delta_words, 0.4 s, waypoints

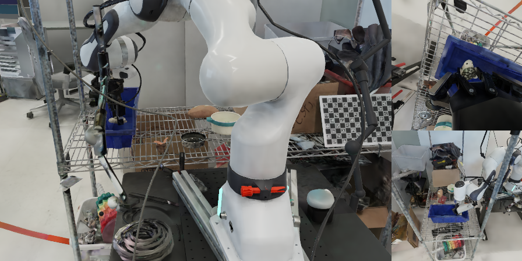R -296 485 1221, 2 100 0, -51 1 86, 51. Camera 568, 0 40 92, 100 0 0

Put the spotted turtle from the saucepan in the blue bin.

R left 3 down 53 away 7 cw 1 tipleft 1 close 40
